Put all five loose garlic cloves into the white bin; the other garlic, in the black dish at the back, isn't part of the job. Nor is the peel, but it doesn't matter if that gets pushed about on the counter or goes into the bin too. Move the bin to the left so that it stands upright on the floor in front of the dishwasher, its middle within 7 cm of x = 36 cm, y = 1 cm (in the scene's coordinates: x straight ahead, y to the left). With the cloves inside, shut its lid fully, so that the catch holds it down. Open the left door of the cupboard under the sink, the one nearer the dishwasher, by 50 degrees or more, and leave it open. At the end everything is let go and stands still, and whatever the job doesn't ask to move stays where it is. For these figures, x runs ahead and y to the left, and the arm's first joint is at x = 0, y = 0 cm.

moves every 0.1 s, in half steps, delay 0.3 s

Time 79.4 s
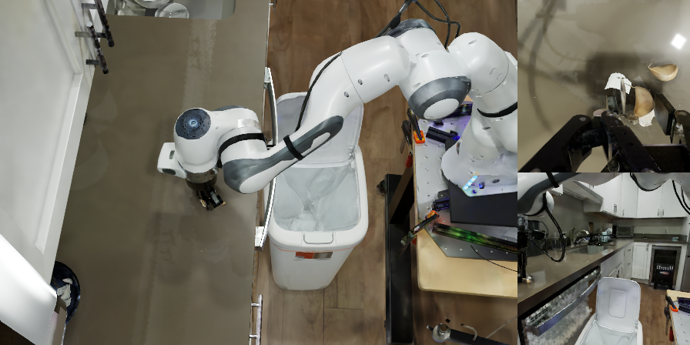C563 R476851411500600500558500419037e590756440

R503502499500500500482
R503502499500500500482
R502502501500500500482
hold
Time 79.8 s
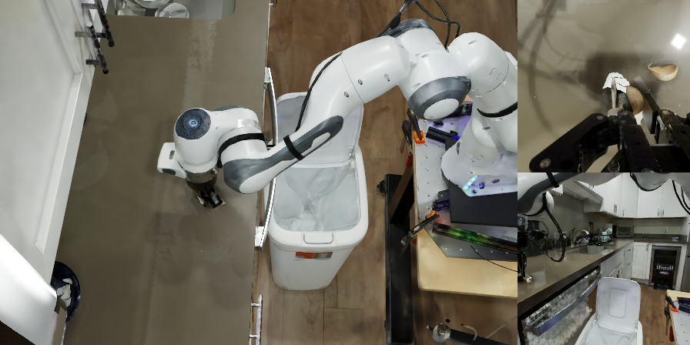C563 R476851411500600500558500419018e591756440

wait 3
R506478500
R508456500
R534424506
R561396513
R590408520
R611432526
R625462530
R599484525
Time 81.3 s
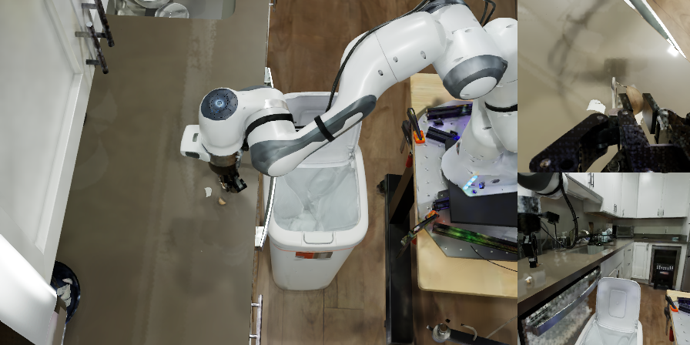C563 R492837415501600502559501419018e605741443

R585496516493500502490
R590498515493500502490
R598502520493500502490
R577498514493500502490
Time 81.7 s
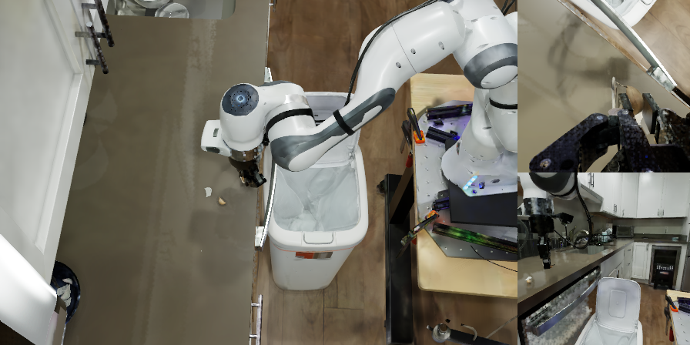C563 R503838419502600503558501419018e613735445

R579508516493498502490
R578518518492498504490
R585530522493498502490
R568522517493498502490
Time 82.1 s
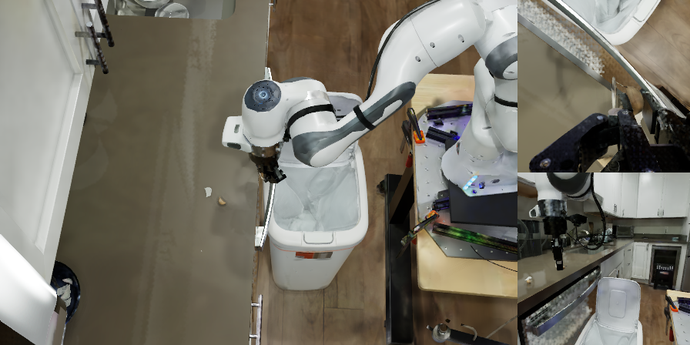C563 R513839422503600503558500418018e621731446

R564530518493498502490
R560538516492498504490
R565552520492498504490
R552538516494498505490
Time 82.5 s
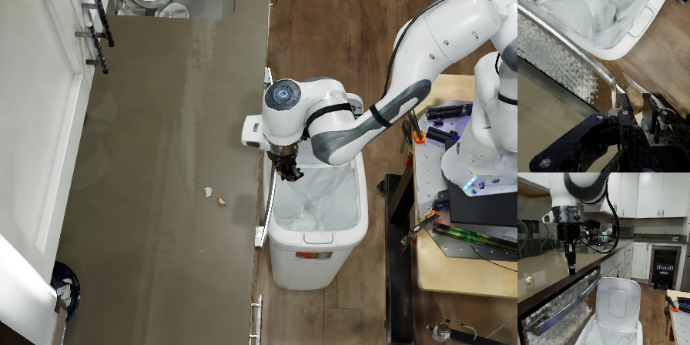C563 R525844426504600503558500418018e629728448

R550544515495498503490
R545548516495498503490
R548560519495498503490
R535546515495498503490
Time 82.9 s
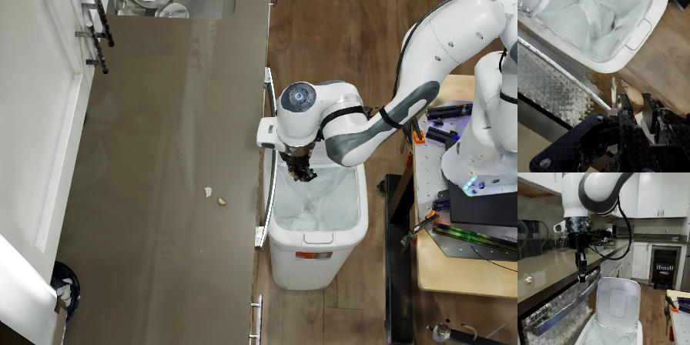C563 R533852429504600502558499418018e632727449

R533552516495498503490
R529560515494498505490
R532572518495498503490
R523560513495498503490
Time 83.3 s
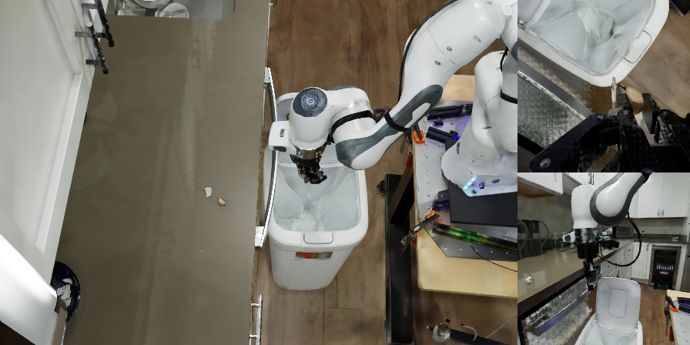C563 R540860432505600502558499418018e633727449

R521566513
R517572514
R520584517496500501490
R513566512
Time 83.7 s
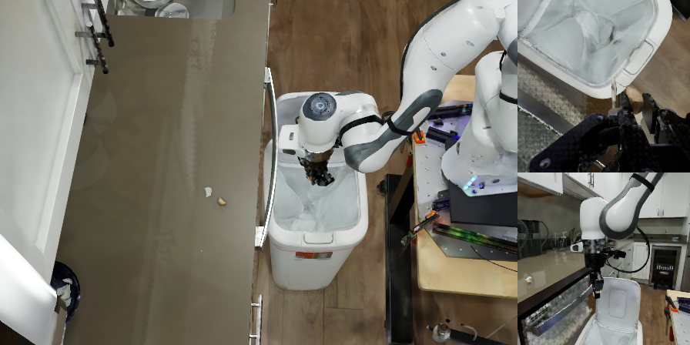C563 R545869435504600502558499418018e631727449

R510572514
R508576515
R512588516
R508570513
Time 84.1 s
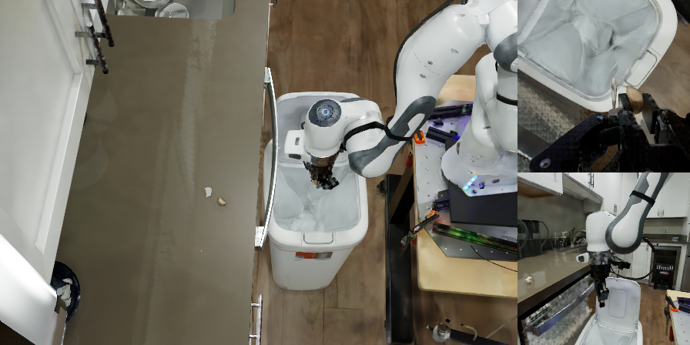C563 R549879437505600502558499418018e625729449

R508574513
R506578514496498501490
R507590517
R504572514
